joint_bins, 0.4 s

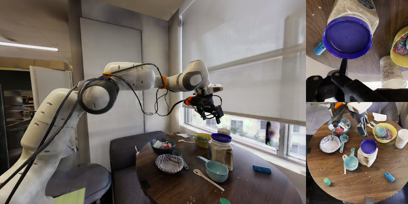R joints -4 27 -1 -66 0 114 2, 777 -61 240, 36 -3 -93, 8 100 0, 88. Camera 214 -458 403, 44 90 -8, 90 -44 -2

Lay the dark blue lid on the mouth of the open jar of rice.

128 128 128 129 128 128 128 255
